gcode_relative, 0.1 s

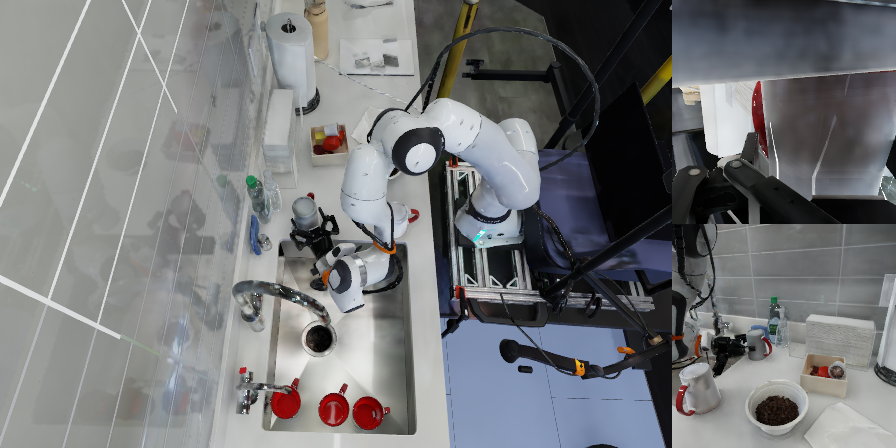R 555 33 62, 49 -87 -1, 87 49 0, 88. Camera 419 673 1262, 3 -45 -89, -100 -7 0

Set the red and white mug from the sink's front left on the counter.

G91 G1 X-4.3 Y7.5 Z2.5
